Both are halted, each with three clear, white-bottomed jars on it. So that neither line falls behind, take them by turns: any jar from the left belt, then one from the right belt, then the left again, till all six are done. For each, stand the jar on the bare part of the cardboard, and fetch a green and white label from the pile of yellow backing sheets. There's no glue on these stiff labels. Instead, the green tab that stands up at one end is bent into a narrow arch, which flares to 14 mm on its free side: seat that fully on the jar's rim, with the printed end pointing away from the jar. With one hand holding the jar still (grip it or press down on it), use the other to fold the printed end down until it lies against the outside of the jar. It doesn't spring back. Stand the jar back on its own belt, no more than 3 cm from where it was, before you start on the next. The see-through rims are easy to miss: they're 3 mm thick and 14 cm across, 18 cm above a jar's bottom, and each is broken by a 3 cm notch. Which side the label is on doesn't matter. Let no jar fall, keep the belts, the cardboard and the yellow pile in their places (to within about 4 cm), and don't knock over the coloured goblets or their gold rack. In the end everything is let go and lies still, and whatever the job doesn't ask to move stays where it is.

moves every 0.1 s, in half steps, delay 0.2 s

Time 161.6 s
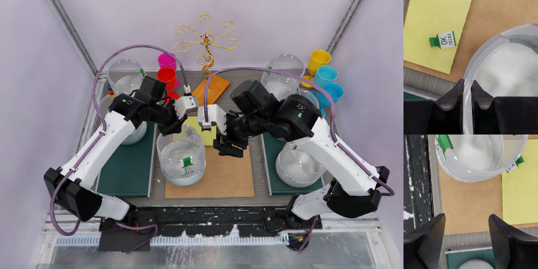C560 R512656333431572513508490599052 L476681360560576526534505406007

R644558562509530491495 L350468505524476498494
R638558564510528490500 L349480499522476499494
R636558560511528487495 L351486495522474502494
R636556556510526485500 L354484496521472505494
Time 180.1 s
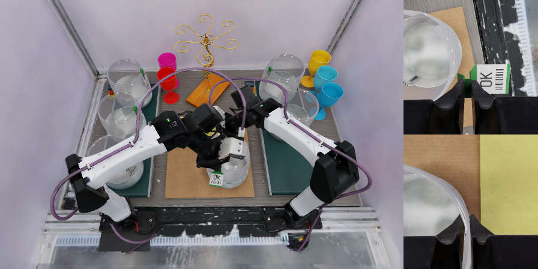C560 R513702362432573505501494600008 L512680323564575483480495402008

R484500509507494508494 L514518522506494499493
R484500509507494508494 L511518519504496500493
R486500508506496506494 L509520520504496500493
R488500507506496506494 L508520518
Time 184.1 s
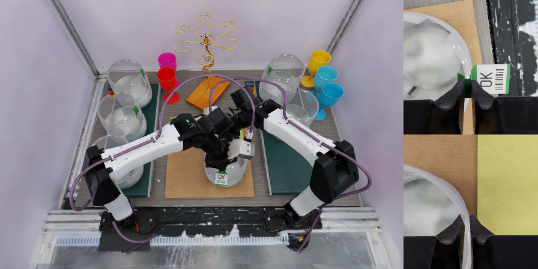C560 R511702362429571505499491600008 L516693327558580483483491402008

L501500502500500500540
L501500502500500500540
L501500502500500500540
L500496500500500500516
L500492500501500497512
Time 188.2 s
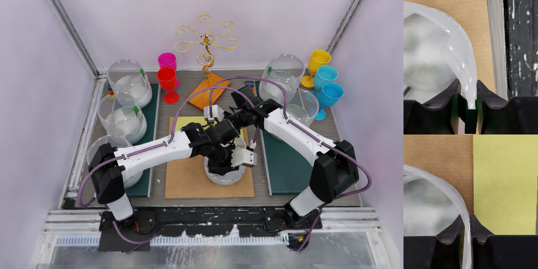C560 R511701364429570507500490599008 L516705329550586490486496401017

R499502489 L504494498499500498529
R501500493 L503490485494502497500
L503488480492502498500
L503488480494502497500
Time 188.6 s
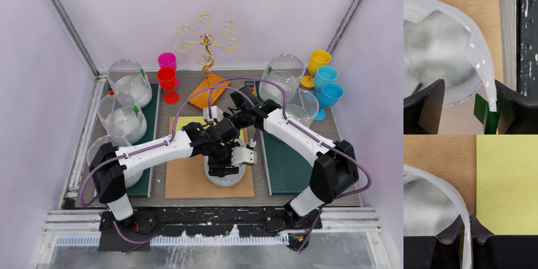C560 R511702363430571506499491600008 L516706332549587495488501401054

L503488480494502497500
L500488484494502497500
L499488487494502497500
L499490489
L496492493
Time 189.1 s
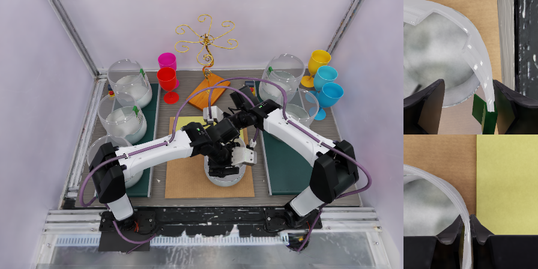C560 R511702363430571506499491600008 L517706331549587493487500401054

L495494496
L495494496
L497494499
L497496499
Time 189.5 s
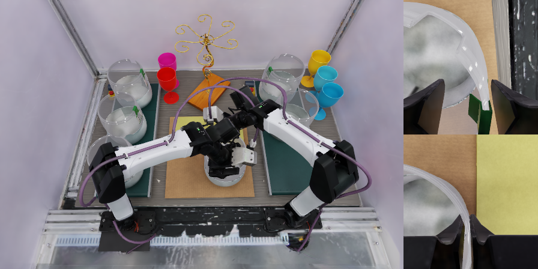C560 R511702363430571506499491600008 L517705330550586491486498401054

hold
hold
hold
hold
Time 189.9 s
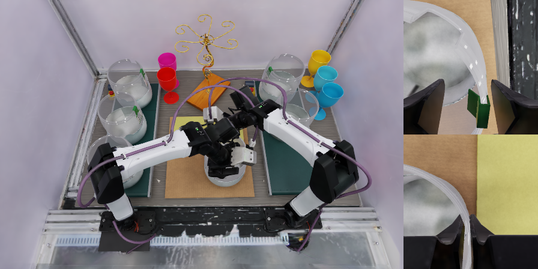C560 R511702363430571505498491600008 L516704330550586491486498401054

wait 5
R502478499 L500476496504500495500
R502456499 L500450491508502486500
R500458500 L501416493513502477500
R496462509505500502494 L500392496516500471500
R496478514508502502494 L501382502513500477500
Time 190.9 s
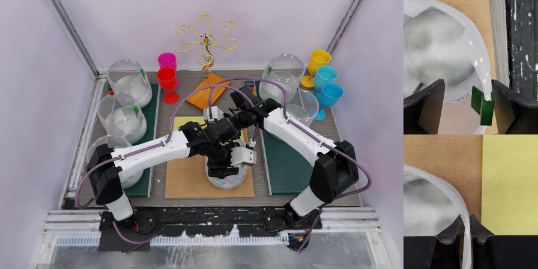C560 R512700361430572503498494600008 L516702329553585492486500401054

R498488513507502501494 L504382503508500486500
R497488515508502502494 L483388507501496497500
R495486516508502502494 L455404506494494506500
R508474511504506500494 L414432513489488513500
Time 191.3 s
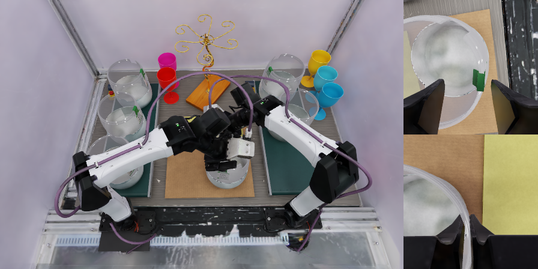C560 R512698360430572502497495600008 L517681329565576498486510401054

R520462503501510497494 L385448520485486518500
R545442498501516497494 L378464524484484516500
R565432494501520497494 L383464516483488511500
R596428493504526498494 L412472503488494507500
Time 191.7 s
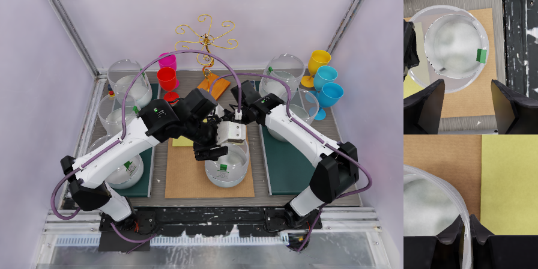C560 R512695361430571503498494600008 L507667332565576501494507400054

R614430492505526497494 L436484496489496504500
R637450491503530496494 L468498492491502505500
R649468489500530496494 L485504494493504504500
R662486488500532496494 L496504500496504502500
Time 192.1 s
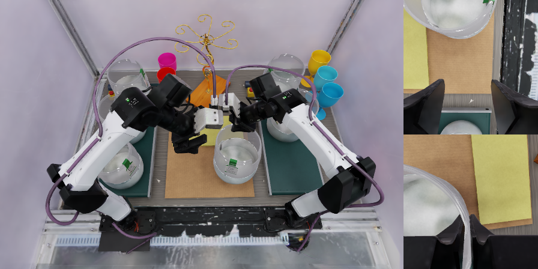C560 R525684361430570514512493599008 L494661334563578503502502400054

R669496487499532498494 L499504503
R669502487499532498494 L503504505
R666508486499532498494 L501504506
R661514489499534498494 L503504505
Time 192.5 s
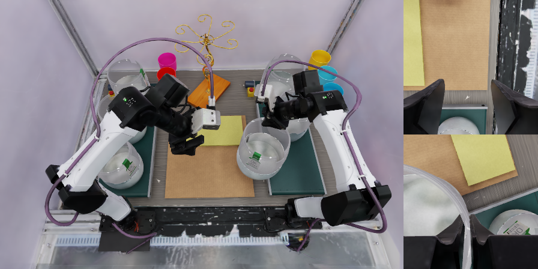C560 R552677362436570532535490593008 L492661333562578501502500400054

R659514495502534499494 L503504505
R646524500502534499494 L504504503
R633538505502534499494 L504504503
R598562499499530503494 L504504503
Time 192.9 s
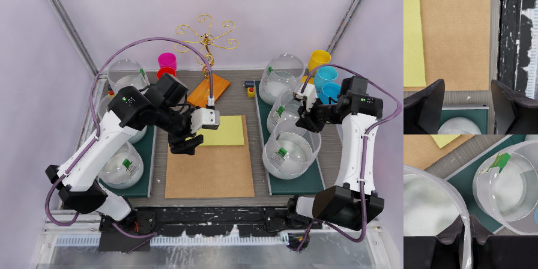C560 R580678362448570549558488580008 L492661334563578500500500400054

R571580493496526505494 L502502504
R544582492496518505494
R525566495499512503494
R512552498501506502494
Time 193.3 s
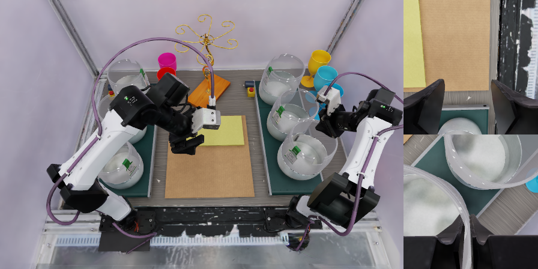C560 R596685361457570557573489568008 L493662334562578500500500400054

R502550495499502503494
R499540494
R497532495496500505494
R497520495
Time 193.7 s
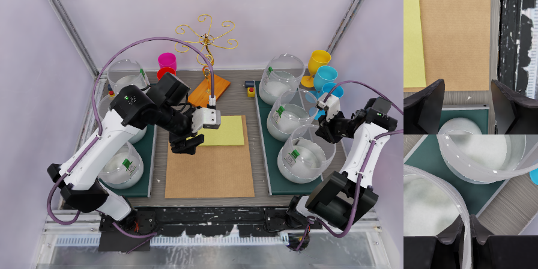C560 R598692361459570558575489566008 L493662334562578500500500400054

R497518495
R496518493
R496518493496500505494
R496516493
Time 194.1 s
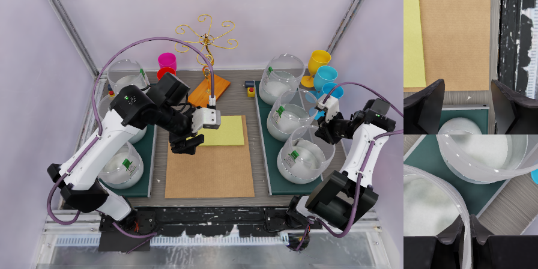C560 R598693361459570558575489565008 L493662334562578500500500400054

R497512495
R499506498
hold
hold
